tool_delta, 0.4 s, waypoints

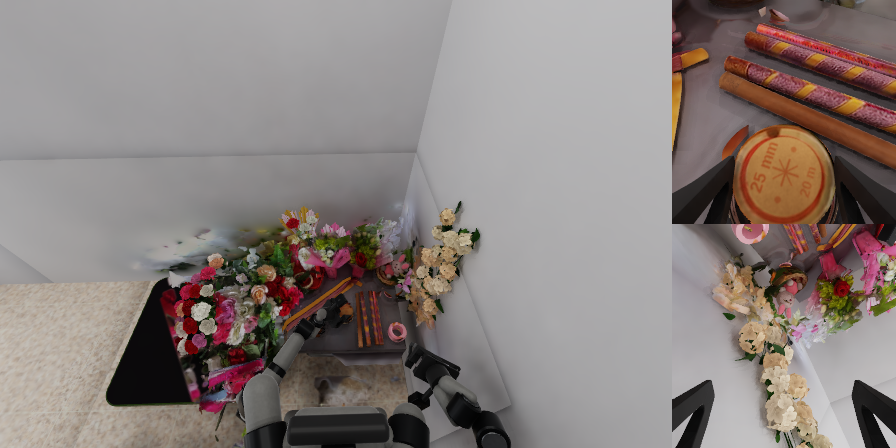R 254 855 278, -1 64 77, -87 -39 31, 89. L 38 1180 563, 72 56 41, 48 1 -88, 60. Camera 1228, 0 74 67, 100 0 0

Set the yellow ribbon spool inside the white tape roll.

R500500500500500500499 L494497501500500500489
